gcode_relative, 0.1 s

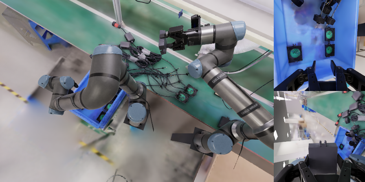R 335 248 673, -22 90 -37, 8 -36 -93, 73. L -48 697 226, -6 -39 -92, -18 -90 39, 44. Camera -112 215 1239, 28 11 -96, 35 -94 0

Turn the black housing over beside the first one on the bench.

T1 G91 G1 X0.0 Y0.0 Z0.0 A0.0 B0.0 C0.0 S33.3
T2 G91 G1 X0.0 Y0.0 Z0.0 A0.0 B-0.1 C-0.1 S43.6
